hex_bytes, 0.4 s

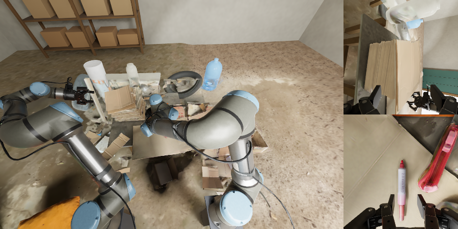R -103 852 584, 0 100 0, 62 0 79, 45. L -590 671 757, 83 45 33, 44 -89 11, 88. Camera 897, -2 76 65, 100 2 0

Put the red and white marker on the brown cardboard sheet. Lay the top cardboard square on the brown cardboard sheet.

85C7B683880F80B8018AA7F47948B36227F17F7336
